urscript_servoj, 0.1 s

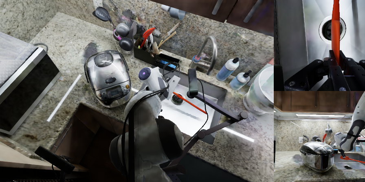R joints -3 51 -37 -103 -8 153 -37, 503 -462 3, -18 -48 -86, -32 85 -41, 8. Camera 245 -1 1008, 34 -27 -90, -62 -78 0
servoj([-0.0486, 0.8919, -0.6376, -1.7980, -0.1341, 2.6670, -0.6477])
rq_move(230)

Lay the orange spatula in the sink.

servoj([-0.0637, 1.0469, -0.6671, -1.6948, -0.1659, 2.7029, -0.5899])
rq_move(254)
